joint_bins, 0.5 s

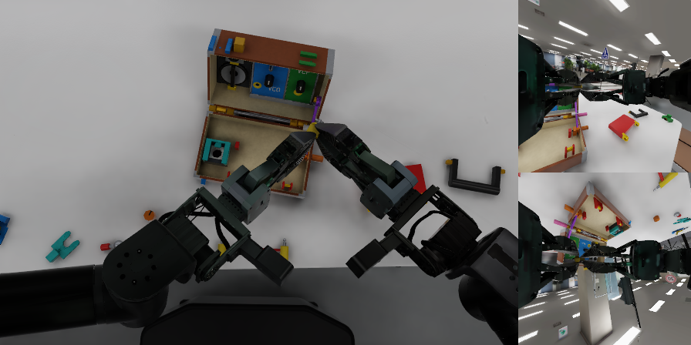R joints -5 -49 29 -103 40 -14 0, 495 -109 154, 70 69 -18, 25 0 97, 17. L joints -54 38 -97 -114 -21 36 14, 481 -87 158, 70 -69 -20, -26 1 -97, 5. Camera 303 -1 843, 17 -1 -98, 2 -100 2

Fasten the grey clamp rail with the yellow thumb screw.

128 128 128 128 128 128 128 85 128 128 128 128 128 128 128 0
